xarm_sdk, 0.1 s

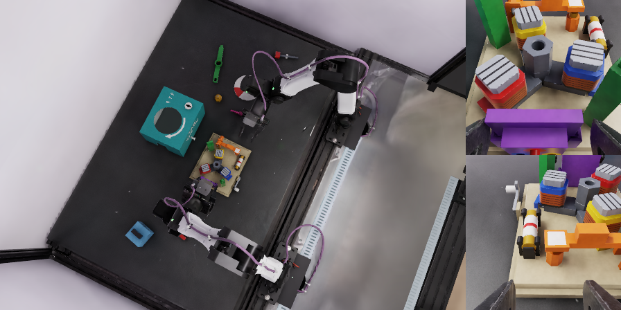R 299 -76 61, 2 93 -37, 100 -1 3, 40. L 349 142 61, -3 -86 -51, -100 3 0, 62. Camera 192 275 1369, 9 -20 -98, -90 -43 0
right.set_servo_cartesian([298.6, -75.9, 61.4, 175.0, -68.5, 94.1])
right.set_gripper_position(395)
left.set_servo_cartesian([349.4, 142.3, 60.6, 179.8, -59.6, -91.5])
left.set_gripper_position(607)

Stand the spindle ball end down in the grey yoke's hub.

right.set_servo_cartesian([298.6, -76.1, 61.4, 175.2, -68.5, 93.8])
right.set_gripper_position(389)
left.set_servo_cartesian([349.9, 170.2, 80.0, 180.3, -58.9, -90.1])
left.set_gripper_position(670)
